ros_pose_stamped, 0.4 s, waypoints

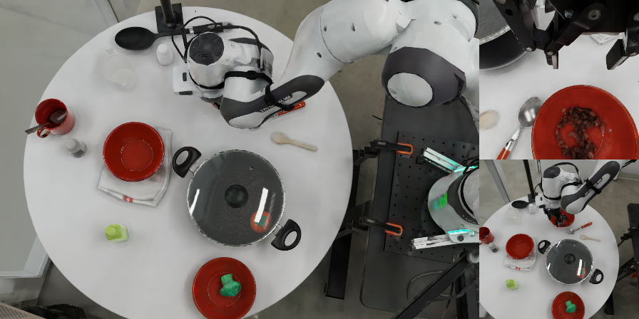R 625 -155 122, -1 1 -100, 87 -50 -2, 66. Camera 500 254 1437, 3 -21 -98, -98 -18 1
pose: {position: {x: 0.6254, y: -0.1547, z: 0.1219}, orientation: {x: -0.866, y: -0.500, z: 0.003, w: 0.007}}
gripper: {position: 0.0663}

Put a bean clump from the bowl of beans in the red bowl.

pose: {position: {x: 0.5897, y: -0.2330, z: 0.0926}, orientation: {x: -0.865, y: -0.502, z: -0.001, w: 0.000}}
